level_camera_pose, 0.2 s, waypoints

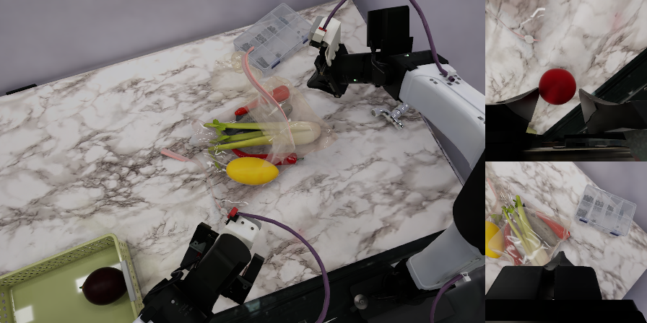R 151 608 402, -72 58 37, 43 -4 90, 0. L -47 687 11, 24 87 43, 87 0 -48, 88. Camera 743, -1 95 33, 100 1 0
R538652350428558537543496590000 L488672253524587543587500452088

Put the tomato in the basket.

R536654348427559534543501590000 L488675254524588542587500451089
